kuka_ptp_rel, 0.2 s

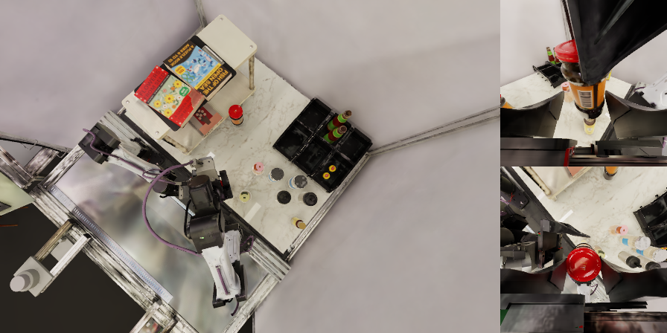R joints 53 68 97 -84 1 0, 131 -131 306, 35 44 -83, 80 -60 1, 67. L joints -88 95 41 66 -38 10, 128 -132 229, 65 -74 16, -75 -66 -3, 86. Camera 200 -243 1024, 9 9 -99, 64 -77 -1

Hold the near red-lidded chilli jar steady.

R: PTP_REL {A1 -0.31, A2 0.14, A3 0.22, A4 -0.27, A5 -0.58, A6 -0.50}
R: GRIP(44.5)
L: PTP_REL {A1 0.05, A2 0.09, A3 0.04, A4 0.00, A5 0.11, A6 -0.02}
L: GRIP(85.7)
